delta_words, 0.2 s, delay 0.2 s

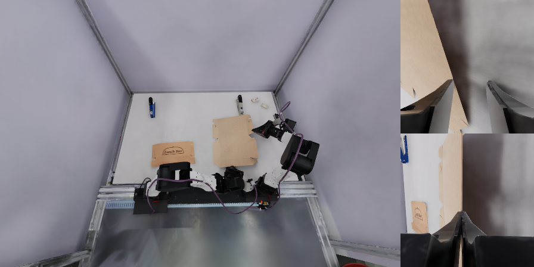R 345 863 507, -60 42 68, 57 82 -1, 2. L 194 921 260, 58 58 57, 1 70 -72, 39. Camera 951, 0 87 49, 100 0 0

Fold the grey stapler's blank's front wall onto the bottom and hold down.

R right 1 down 11 tipaway 0 close 2 L left 11 down 6 away 18 tipleft 2 open 13
